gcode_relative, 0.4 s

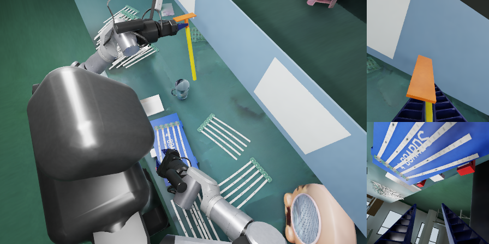R 145 43 146, -10 66 -75, -79 -51 -34, 49. L 482 442 432, 98 11 -17, 18 -86 48, 12. Camera 142 -192 969, 19 37 -91, 89 -46 0

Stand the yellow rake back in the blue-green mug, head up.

T1 G91 G1 X-24.3 Y6.9 Z-49.3 A-13.6 B8.0 C2.8 S49.8
T2 G91 G1 X-10.1 Y-7.1 Z6.3 A8.3 B-3.6 C12.7 S0.0
